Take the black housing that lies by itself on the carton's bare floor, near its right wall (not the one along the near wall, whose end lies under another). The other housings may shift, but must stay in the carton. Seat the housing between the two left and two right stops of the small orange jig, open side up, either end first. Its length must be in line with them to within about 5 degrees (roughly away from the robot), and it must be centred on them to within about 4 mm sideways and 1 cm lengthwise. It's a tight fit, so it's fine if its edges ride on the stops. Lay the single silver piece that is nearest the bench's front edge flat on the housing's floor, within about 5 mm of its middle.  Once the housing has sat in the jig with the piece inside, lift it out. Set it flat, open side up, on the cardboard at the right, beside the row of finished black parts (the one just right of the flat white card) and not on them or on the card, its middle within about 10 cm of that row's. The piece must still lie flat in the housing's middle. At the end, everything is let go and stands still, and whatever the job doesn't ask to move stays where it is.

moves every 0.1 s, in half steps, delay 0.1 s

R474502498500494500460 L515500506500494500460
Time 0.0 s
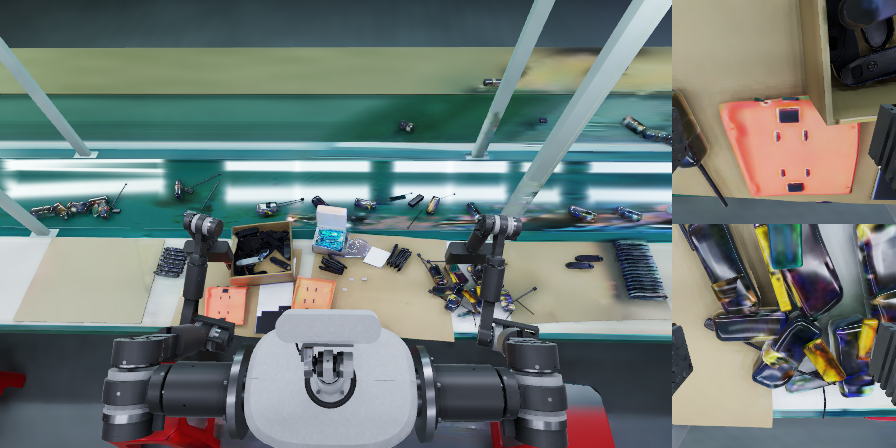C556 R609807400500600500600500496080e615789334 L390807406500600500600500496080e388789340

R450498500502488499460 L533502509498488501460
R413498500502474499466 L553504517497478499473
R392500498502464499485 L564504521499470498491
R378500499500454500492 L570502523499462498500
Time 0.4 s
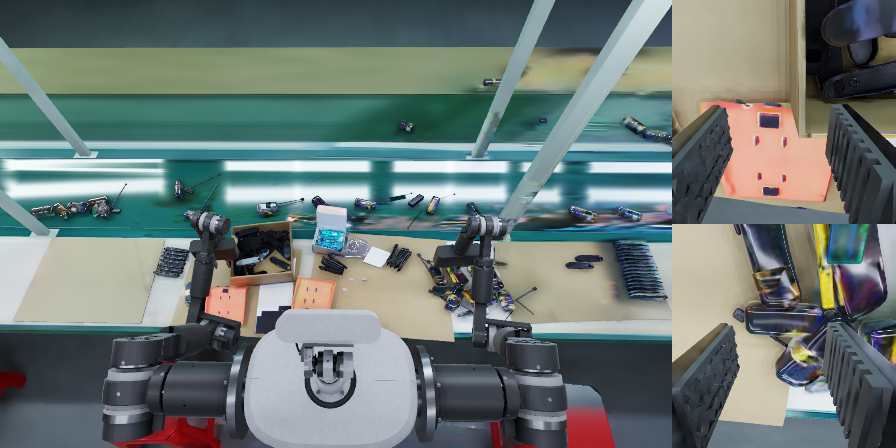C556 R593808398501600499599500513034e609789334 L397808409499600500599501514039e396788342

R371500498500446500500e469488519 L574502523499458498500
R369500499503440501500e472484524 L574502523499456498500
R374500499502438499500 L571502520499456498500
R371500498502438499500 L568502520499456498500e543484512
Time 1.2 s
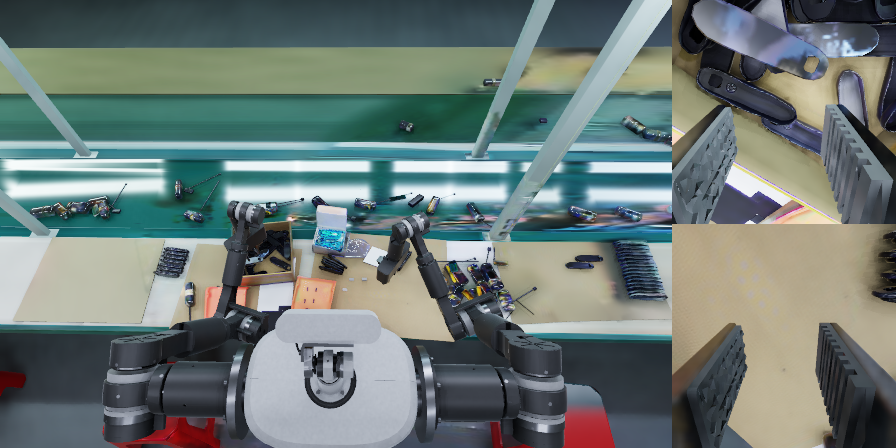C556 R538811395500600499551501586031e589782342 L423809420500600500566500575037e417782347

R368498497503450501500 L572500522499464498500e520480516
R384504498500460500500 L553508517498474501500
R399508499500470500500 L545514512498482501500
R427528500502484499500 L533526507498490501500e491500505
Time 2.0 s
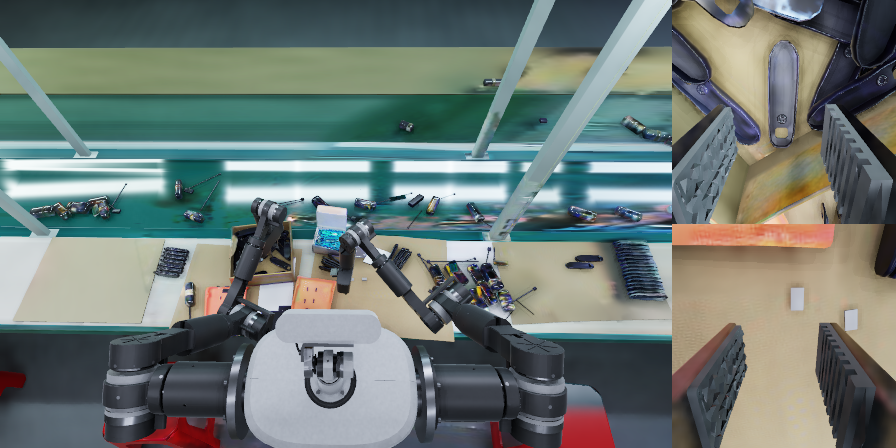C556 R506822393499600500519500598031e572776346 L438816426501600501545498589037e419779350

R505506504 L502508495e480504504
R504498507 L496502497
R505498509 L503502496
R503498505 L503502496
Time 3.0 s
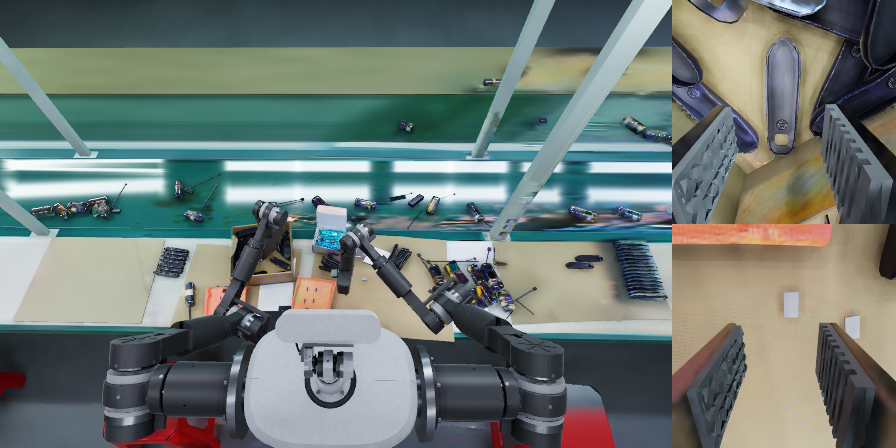C556 R506827395500600500519500598031e573776345 L438821426501600501547499588037e415781350

R498536508 L498544501e455508505
R499534503 L489536501
R500532500e509500504 L493530499
R499518498e510498506 L497516499
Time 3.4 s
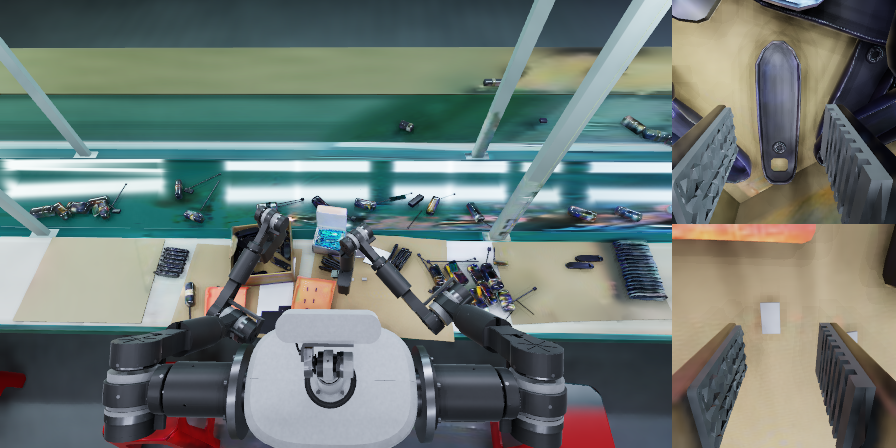C556 R506833397500600500519500598031e573776345 L438827427501600501548499588037e410782350

R503506501 L499504498e486500503
Le487498505
hold
hold
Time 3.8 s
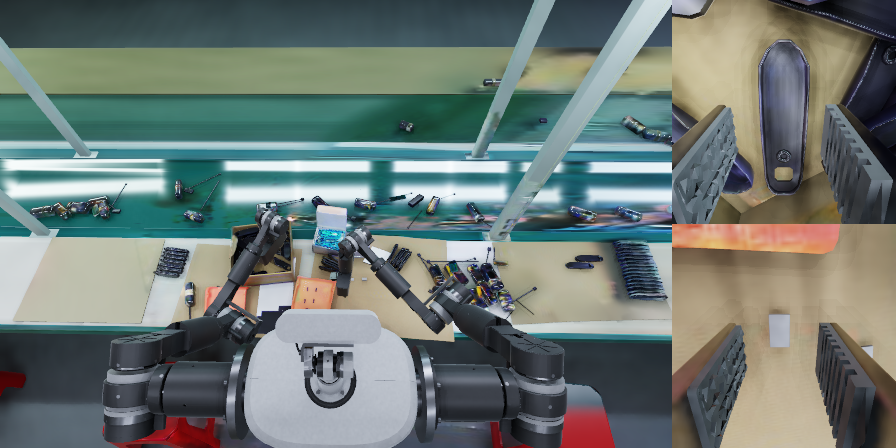C556 R505834396500600499519501598031e573776346 L438829426501600500548500588037e408782350

hold
R499510498 L497514504
R499522498 L495528507
R501524497 L495532503
R501520497 L496528500e472500504
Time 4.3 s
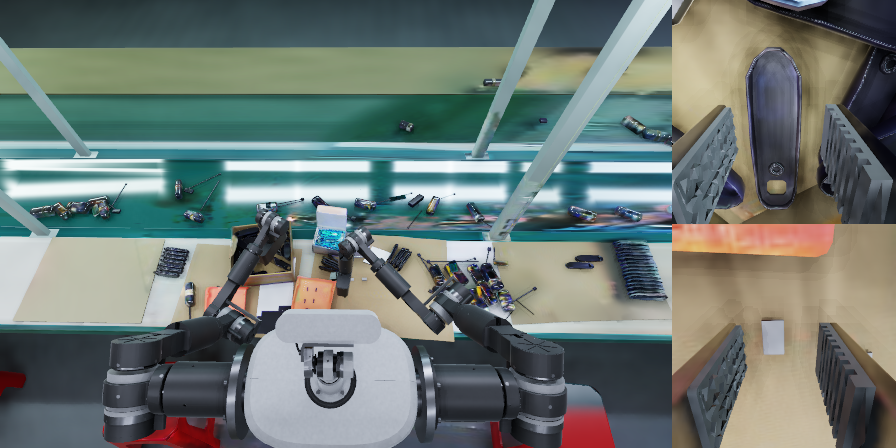C556 R505837397500600500519500598031e573776345 L438833428501600501548499588037e407782350

R499514498 L497522499e469500506
R499510498 L492518502
R499506498500500500476e508496507 L496510500501500502482
R500502500500500500476e507494508 L499502498500500500482
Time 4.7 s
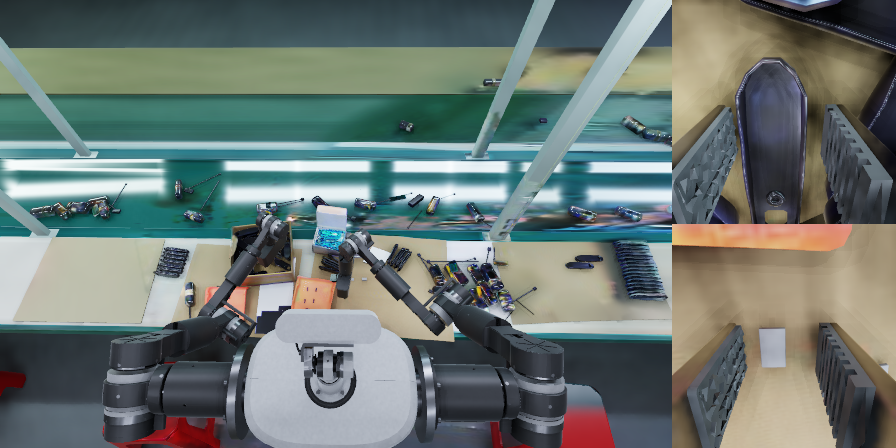C556 R505839397500600500519500598024e573777345 L437837427501600500548499588032e404783350

R503500501500500500490 L500500500500500500492
L500500500500500500493
L500500500500500500493
hold
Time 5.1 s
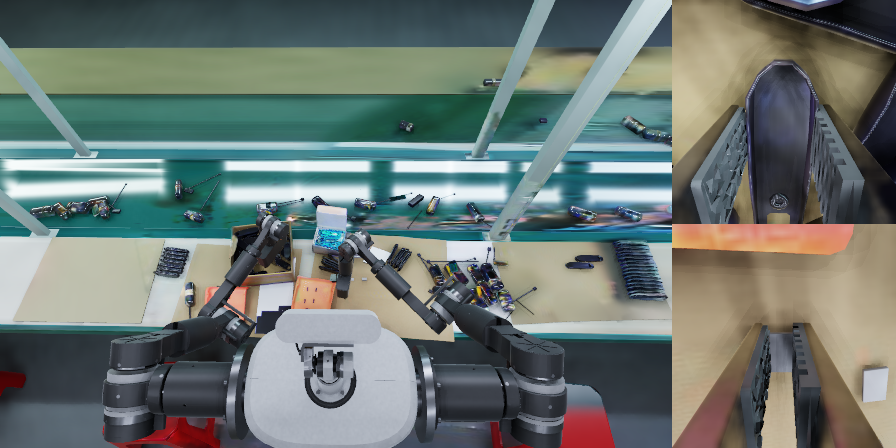C556 R505839397500600500519500598010e574776346 L437837427501600500548499588026e404783350

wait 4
R500492500 L500484500
R500484500 L498466501
R501474502500504500500 L497440504
R501470502500510500500 L497422504
R499468503501526502500 L498406505e488472532
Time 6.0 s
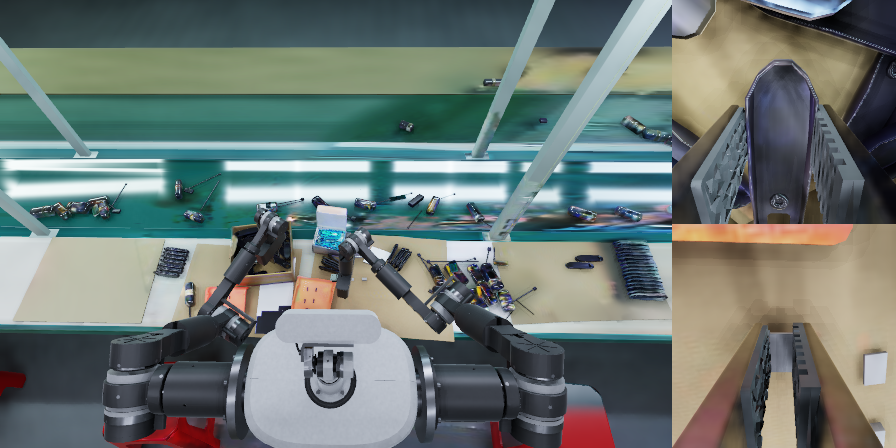C556 R506836396500600499522501598010e574776346 L436829427500600500548500588026e404781352

R500466500499540503500 L498400505e486466537
R502470499499546503500 L503422494503508501490
R502474499499546503500e502502499 L518446479502512499490
R504478495497544504500e503504498 L535474451500532500490
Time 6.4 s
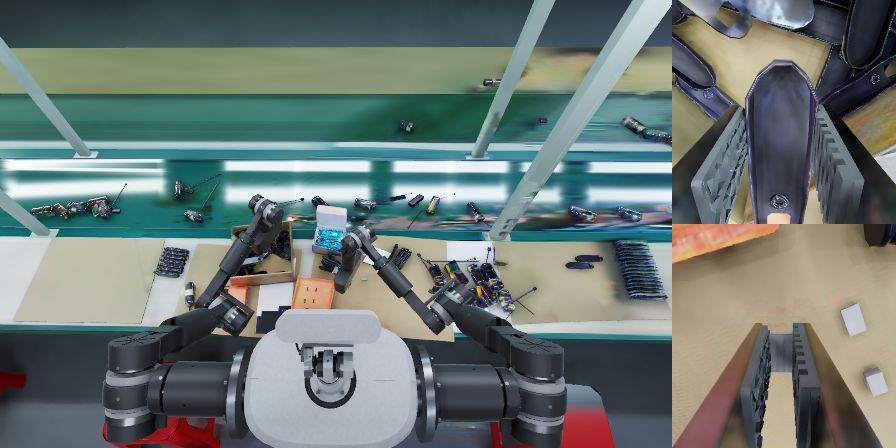C556 R507829396498600499554502584010e573777345 L437810425500600501551499586026e402777356

R511480499499544503500 L548494430500552500490
R511480499499544503500 L551506424500564500490e479520482
R510484494499544503500 L548506425500568500490e474514489
R511486496499546503500 L539506430501568502490
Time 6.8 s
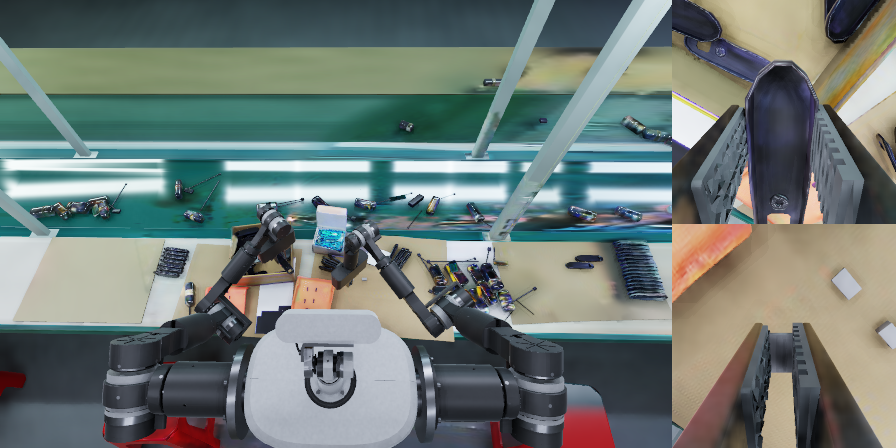C556 R509825396496600499579503561010e573779343 L448809410501600501584499554026e401780354

R513488495497546504500 L542506431500568500490
R515490494497544504500e508512489 L546510426500570500490
R517492493498544501500e510512490 L550514425501570502490
R522494495500544500500 L546536426501556502490
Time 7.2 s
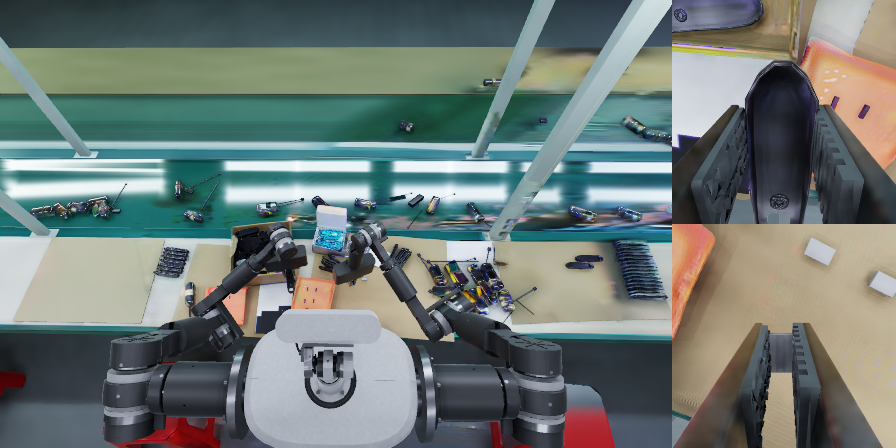C556 R512823394495600499595505530010e573782339 L458811395500600500600500505026e399783351

R520496491499544503500 L545554429500540500490
R522498490497546504500 L538556454498520501490e524534457
R525500491499546503500 L534552479498506501490e537530459
R525500491499536503500e514514483 L537540496
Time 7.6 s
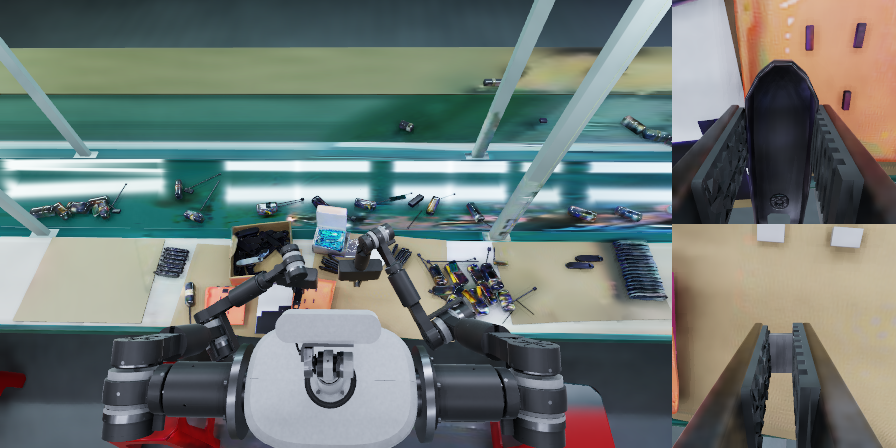C556 R517822393493600501600507496010e574785335 L466821386500600501599500487026e400787346

R522502490498526501500e517512490 L527530508
R514502497500514500500 L514514508
L504502503e510504494
Le508504493
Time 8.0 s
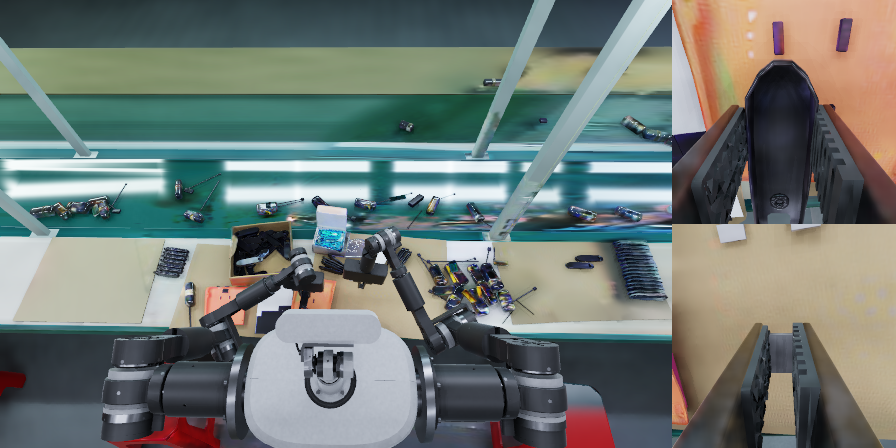C556 R520822392493600501598508484010e575787333 L469825387500600500599500486026e404788344

hold
hold
hold
L509514516
L519528531500502500490
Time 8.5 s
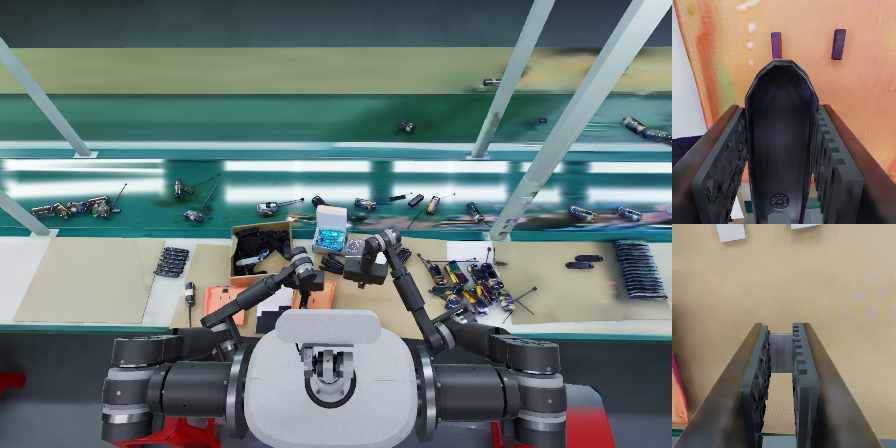C556 R520822392492600501598508484010e575787333 L470827388500600500599500486026e405788344

L517526531
L515522526
L511516519
L508512514e514500497
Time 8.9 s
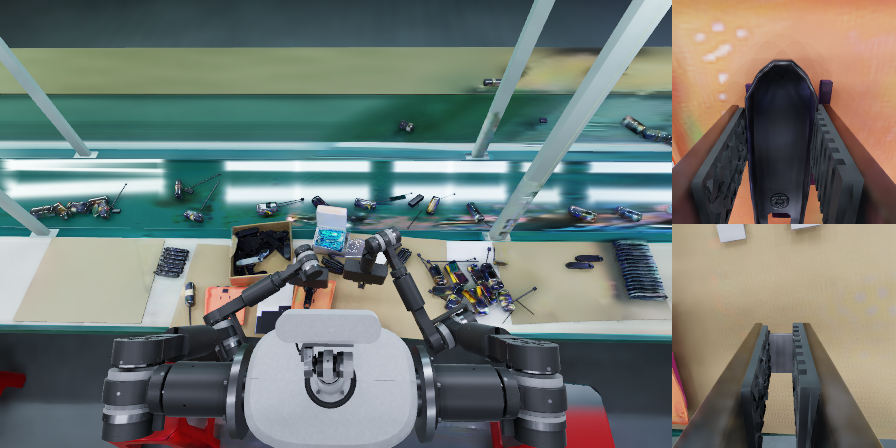C556 R520822392492600501598508484010e575787333 L473831393500600500599500486026e407786346

L504506507500502500517e513502495
L504500500500500500517
L500500500500500500508
hold
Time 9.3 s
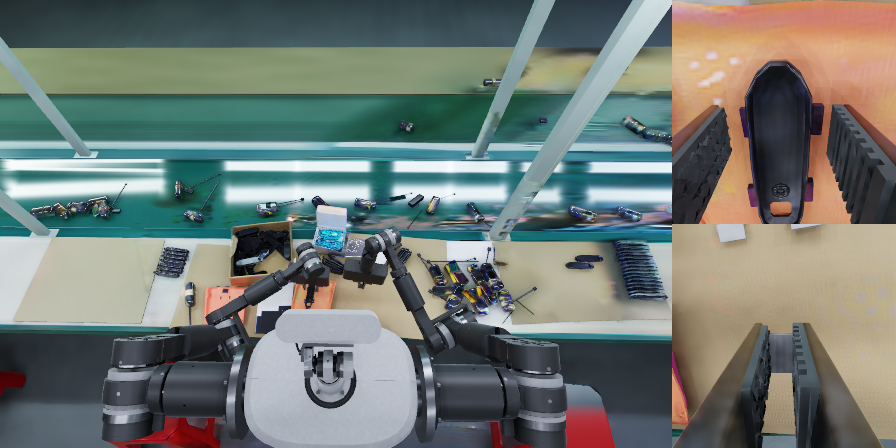C556 R520822392492600501598508484010e575787333 L474832395500600500599500485042e409786346

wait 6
L500478500
L500456500
L495442503500500500527
L487436505502500499527
